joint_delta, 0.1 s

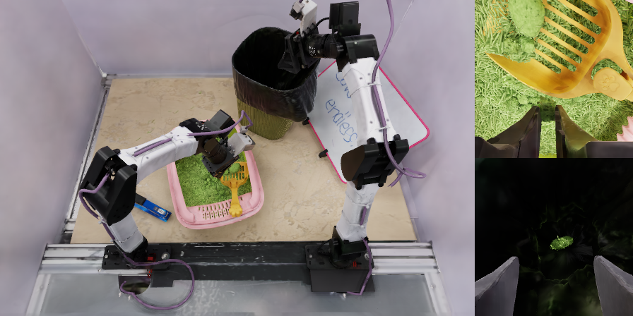R joints 9 116 135 -54 -33 -21, 495 -145 347, 59 65 -48, 74 -67 -1, 59. L joints -42 99 74 -48 9 15, 248 59 96, 9 -31 -95, -85 -52 8, 13. Camera -163 1 946, 48 0 -88, 0 -100 0

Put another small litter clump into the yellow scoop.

R500500500500500500501 L503491523509513522487
